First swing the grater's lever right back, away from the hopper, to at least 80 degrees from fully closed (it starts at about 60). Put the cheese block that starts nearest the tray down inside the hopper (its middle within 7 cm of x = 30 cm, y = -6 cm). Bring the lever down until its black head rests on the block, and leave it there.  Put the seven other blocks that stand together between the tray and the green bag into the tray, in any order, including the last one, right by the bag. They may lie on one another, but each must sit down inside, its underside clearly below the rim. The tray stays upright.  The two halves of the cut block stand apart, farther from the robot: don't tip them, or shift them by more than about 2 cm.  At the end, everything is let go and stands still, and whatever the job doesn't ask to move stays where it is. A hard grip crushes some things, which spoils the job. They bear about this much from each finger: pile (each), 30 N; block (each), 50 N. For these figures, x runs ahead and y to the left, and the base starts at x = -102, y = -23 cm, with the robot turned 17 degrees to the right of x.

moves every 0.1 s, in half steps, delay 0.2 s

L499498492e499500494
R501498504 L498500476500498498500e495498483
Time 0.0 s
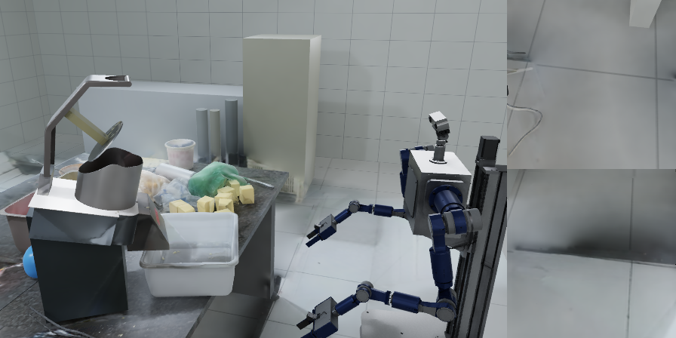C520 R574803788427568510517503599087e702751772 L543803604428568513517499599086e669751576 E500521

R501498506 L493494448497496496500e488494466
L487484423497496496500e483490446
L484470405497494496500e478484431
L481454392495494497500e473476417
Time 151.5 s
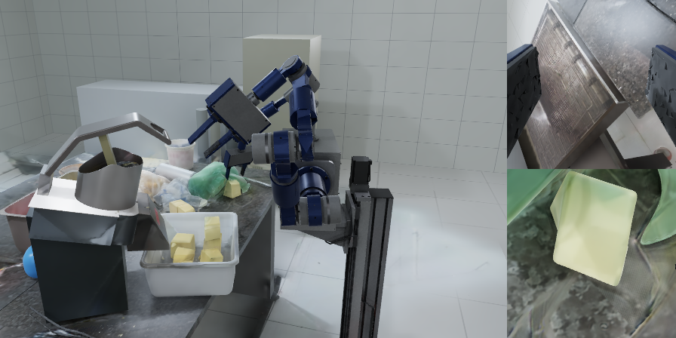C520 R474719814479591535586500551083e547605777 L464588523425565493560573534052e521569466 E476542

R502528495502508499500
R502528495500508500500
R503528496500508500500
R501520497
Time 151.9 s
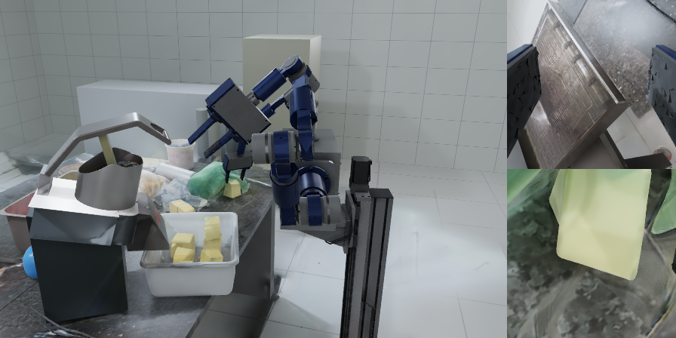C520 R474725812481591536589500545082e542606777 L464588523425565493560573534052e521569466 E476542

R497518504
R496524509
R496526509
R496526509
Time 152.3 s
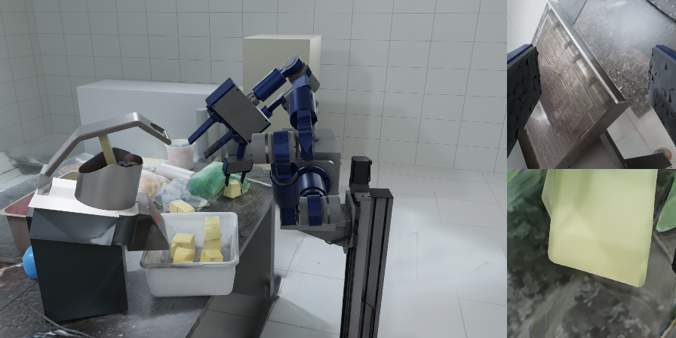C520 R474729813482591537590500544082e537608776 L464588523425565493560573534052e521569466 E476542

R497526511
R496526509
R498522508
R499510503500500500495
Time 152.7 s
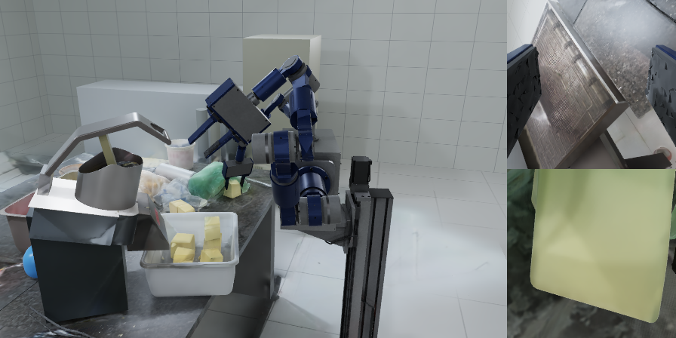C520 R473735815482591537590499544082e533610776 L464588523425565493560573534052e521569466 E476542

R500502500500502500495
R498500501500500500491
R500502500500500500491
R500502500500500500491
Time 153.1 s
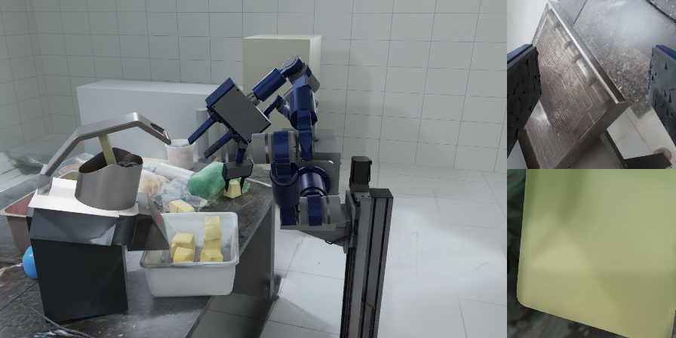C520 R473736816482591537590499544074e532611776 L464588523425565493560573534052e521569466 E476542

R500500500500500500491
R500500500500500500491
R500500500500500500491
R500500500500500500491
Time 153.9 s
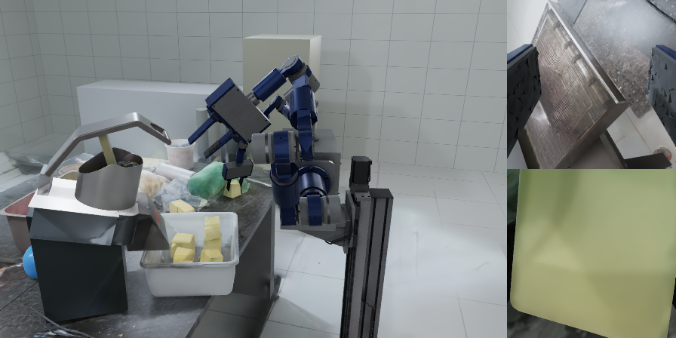C520 R473736816483591537590499544061e534610776 L464588523425565493560573534052e521569466 E476542

R543424504500500500506
R527404504
R508398503
R495396498500496500500
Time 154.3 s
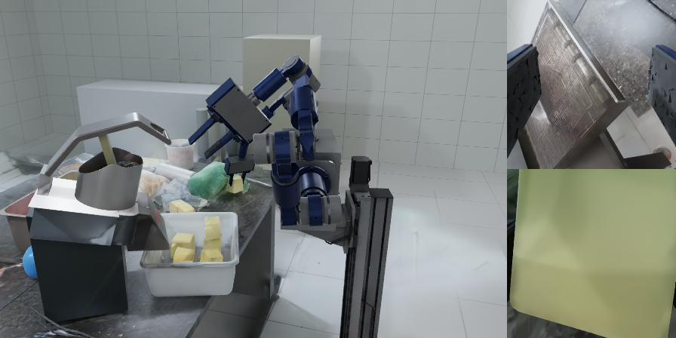C520 R479724816484592537590498544061e544606777 L464588523425565492560573534052e521569466 E476542

R495396496500490500500
R496442497
R498488501
hold
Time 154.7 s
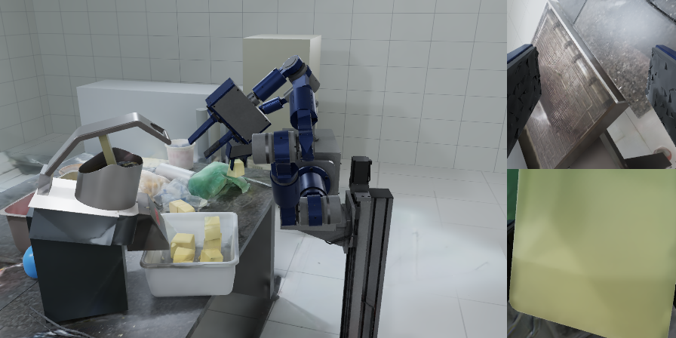C520 R478704816481591536588499548061e556605777 L464588523425565493560573534052e521569466 E476542

hold
hold
hold
R489498492500498500500e496500500
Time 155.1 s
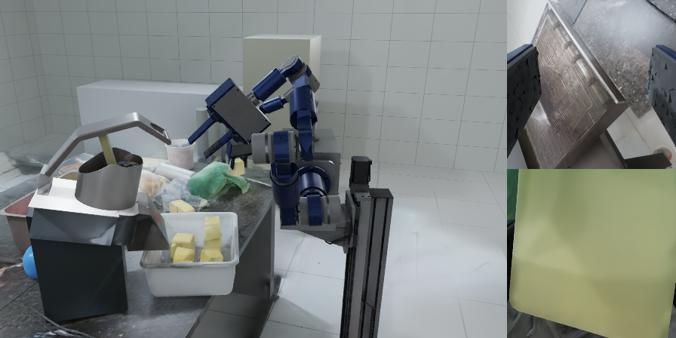C520 R479705816482592536588498548061e556604777 L464588523425565493560573534052e521569466 E476542

R459492470501490502500e478496501
R421486440499478503500e456494498
R387480406499468503500e432490495
R364476373500460504500e412486488
R356474339500450504500e398482479
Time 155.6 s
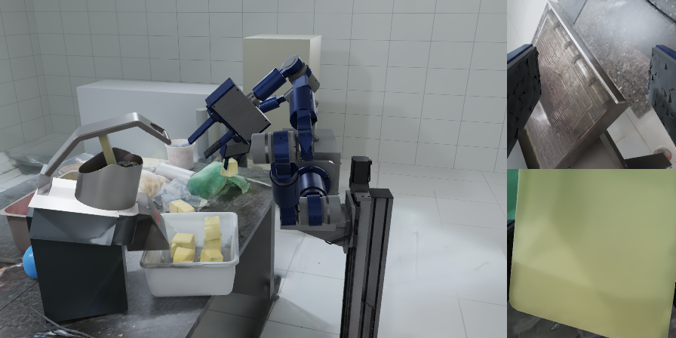C520 R463702804476591534580499560061e547603776 L464588523425565493560573534052e521569466 E476542

R358470308501446502500e388480469
R372470280501442502500e381480455
R394474257501438502500e383478442
R420476246500438500500e386480429
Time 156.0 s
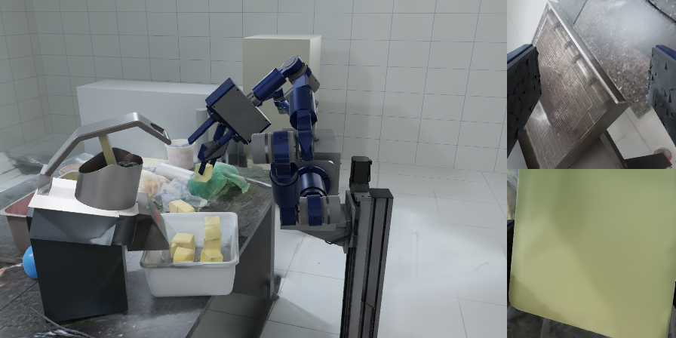C520 R430695757461590519545501589061e521598767 L464588523425565493560573534052e521569466 E476542

R450480244502440499500e393480421
R482486252502442499500e404480413
R507490270501444497500e419482412
R527494294501448497500e432486414
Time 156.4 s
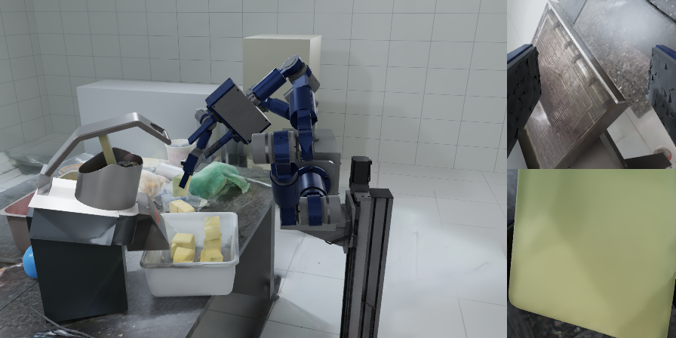C520 R421692708458591502507500600061e502595753 L464588523425565493560573534052e521569466 E476542

R540498323502456499500e446488420
R542500360504464498500e459492431
R535500400504474498500e472494447
R523502445502486499500e487496471
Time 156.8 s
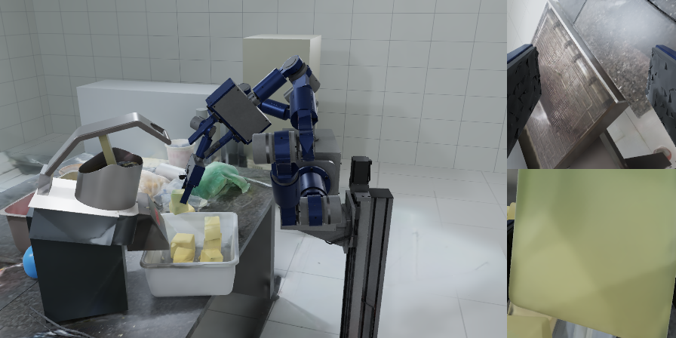C520 R428691669461591489473500596061e490592738 L464588523425565493560573534052e521569466 E476542

R509502482e495498491
hold
hold
hold
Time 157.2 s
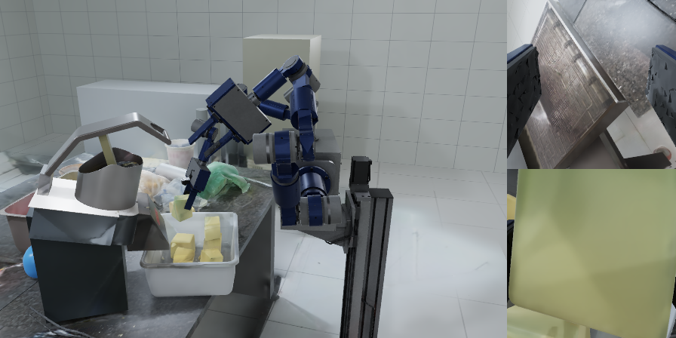C520 R431691662462592488466499594061e484594730 L464588522425565492560573534052e521569466 E476542

hold
R485544490e480524483
R464628467e444570446
R472644460e442580438
R495570478e474540468
R499512494
hold
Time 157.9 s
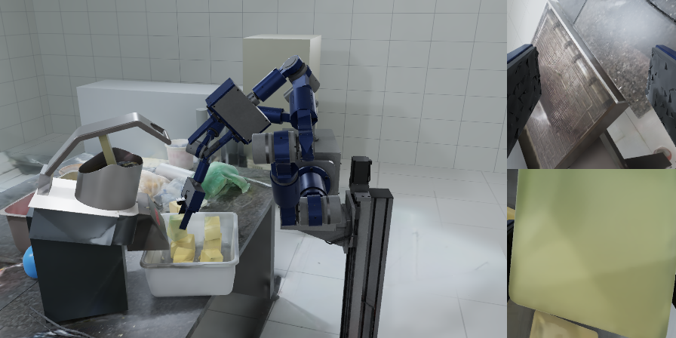C520 R427713656462592488466499594061e478603723 L464588523425565493560573534052e521569466 E476542

hold
hold
hold
R500500500500500500524
R502500499500500500524
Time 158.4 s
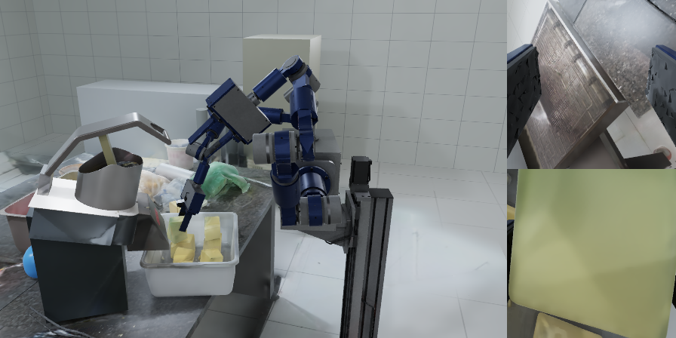C520 R426713656462592488466499594061e477603722 L464588523425565492560573534052e521569466 E476542

R500500500500500500507
hold
hold
hold
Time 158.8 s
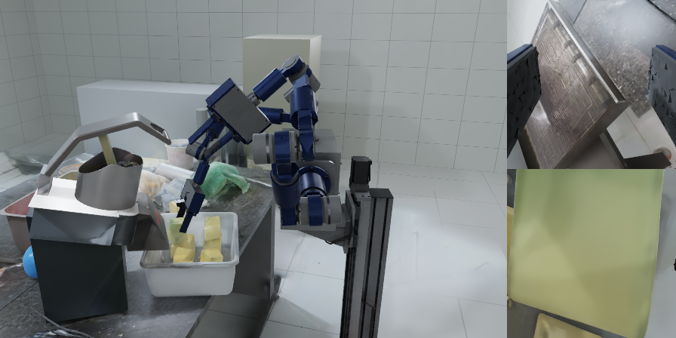C520 R426712656462592488466499594085e478602723 L464588523425565492560573534052e521569466 E476542

R514460504
R528418506
R533416528
R537428553
R549436555e564438552
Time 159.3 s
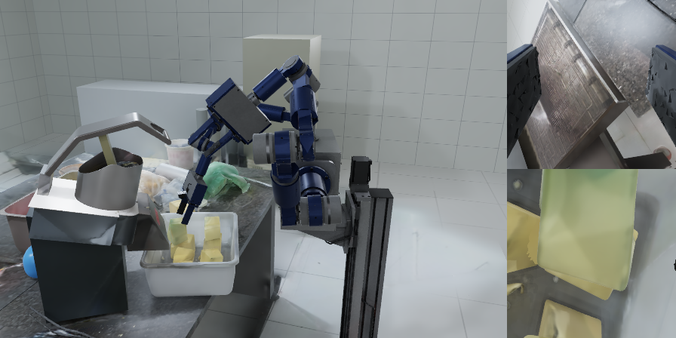C520 R430699658461591487466499594085e483595728 L465588522425565492560573534052e521569466 E476542

R561440547e567436546
R566440544
R568440543
R566440544
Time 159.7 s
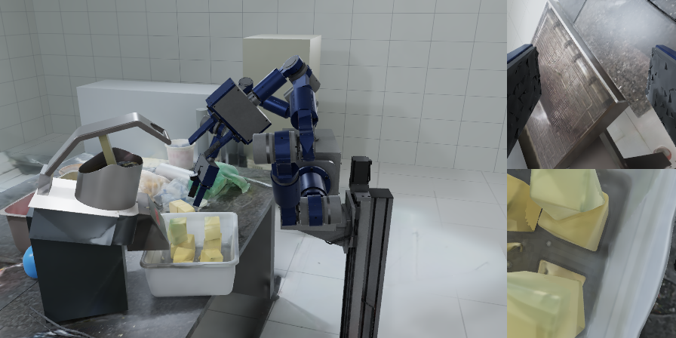C520 R443685669461591487466499594085e497584739 L465588522425565492560573534052e521569466 E476542

R566440544
R536468526
R507492505
hold
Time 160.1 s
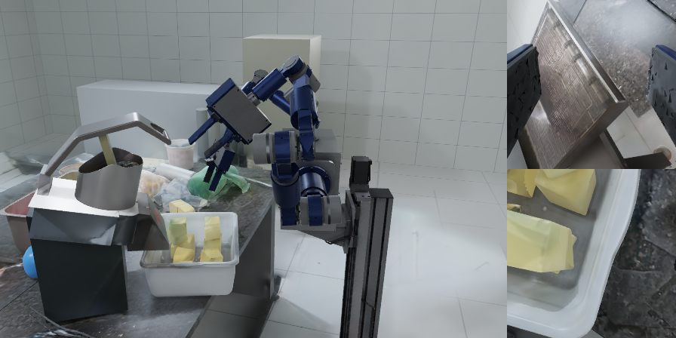C520 R456675678461591487467499594085e509579748 L464588523425565493560573534052e521569466 E476542

hold
hold
hold
hold
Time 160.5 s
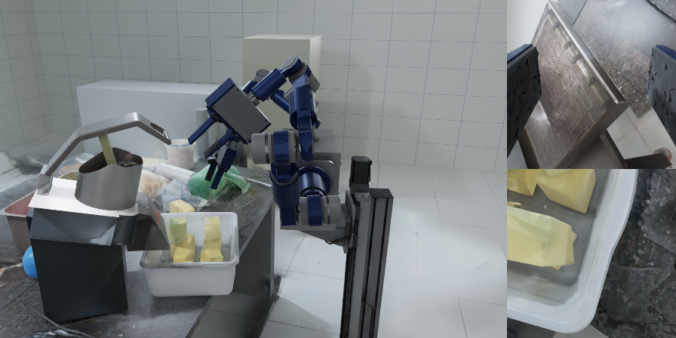C520 R456675678461591487467499594085e511578749 L464588523425565493560573534052e521569466 E476542

hold
hold
hold
hold
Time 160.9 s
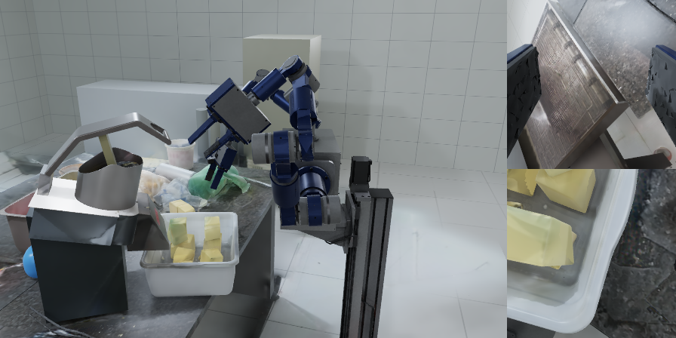C520 R456675678461591487467499594085e511578749 L464588523425565493560573534052e521569466 E476542

hold
hold
hold
hold
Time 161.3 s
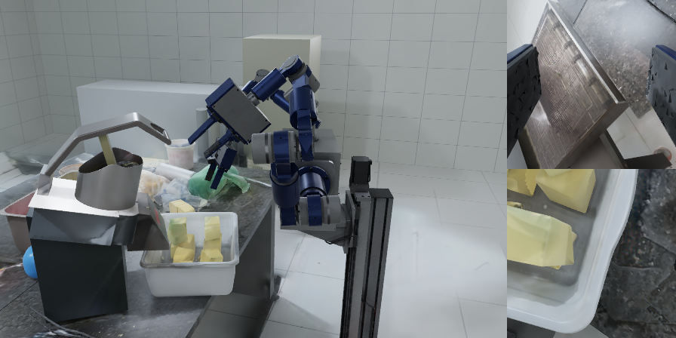C520 R456675678461591487467499594085e511578749 L464588523425565493560573534052e521569466 E476542

done
